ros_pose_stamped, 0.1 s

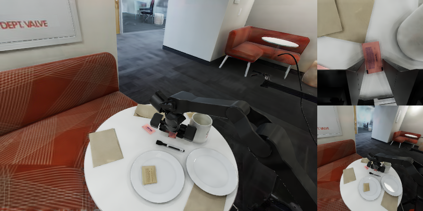R 525 -123 15, 12 -40 -91, -95 -31 1, 32. Camera 295 318 522, 48 -64 -60, -74 -66 11
pose: {position: {x: 0.5247, y: -0.1234, z: 0.0151}, orientation: {x: 0.790, y: -0.573, z: 0.171, w: 0.132}}
gripper: {position: 0.0321}

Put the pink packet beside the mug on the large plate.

pose: {position: {x: 0.5247, y: -0.1234, z: 0.0151}, orientation: {x: 0.791, y: -0.573, z: 0.170, w: 0.132}}
gripper: {position: 0.0290}
